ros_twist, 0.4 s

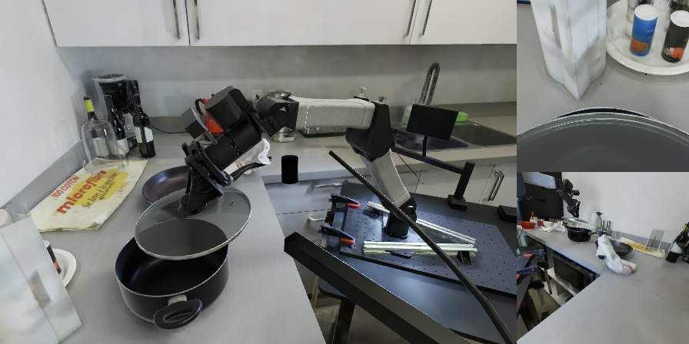R 454 373 230, 64 53 -56, 64 -77 1, 41. Camera 147 779 543, 33 -83 -45, -93 -36 0

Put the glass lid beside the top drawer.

twist: {linear: {x: 0.001, y: -0.001, z: -0.031}, angular: {x: -0.06, y: 0.07, z: 0.00}}
gripper: {position: 0.000}
